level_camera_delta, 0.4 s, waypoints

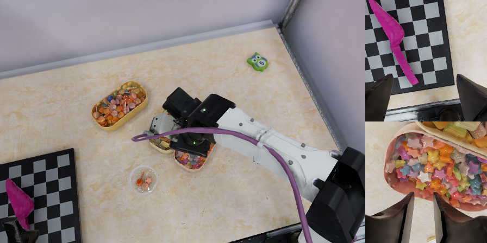R 50 660 181, -18 98 2, 21 2 98, 25. L -350 544 -39, -4 78 62, 100 -1 8, 85. Camera 740, 1 93 37, 100 -1 0

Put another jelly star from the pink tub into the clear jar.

R501548498500500500499 L500500500500500500501
